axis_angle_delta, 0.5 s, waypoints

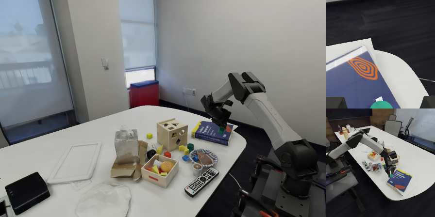R 374 -403 117, -25 -76 -60, -95 32 -1, 27. Camera 42 539 602, 61 -71 -36, -76 -65 -2

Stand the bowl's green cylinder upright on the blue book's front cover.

position: 2.8 -3.7 0.6; rotation: -0.94 0.34 -0.02 24.0; gripper: 1.6
